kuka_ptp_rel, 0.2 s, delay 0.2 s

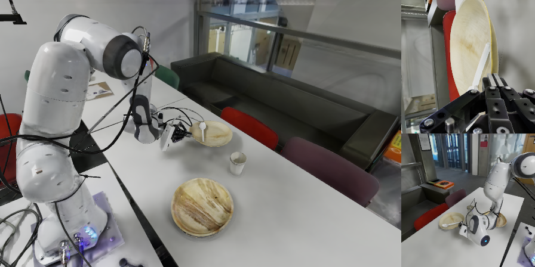R joints -1 28 28 -137 -130 117 63, 564 155 97, 87 -28 -41, -42 6 -91, 2. Camera 100 -523 765, 48 61 -63, 80 -60 3

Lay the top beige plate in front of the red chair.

PTP_REL {A1 0.24, A2 1.54, A3 -0.40, A4 0.66, A5 -0.80, A6 -0.67, A7 0.52}
GRIP(0.0)
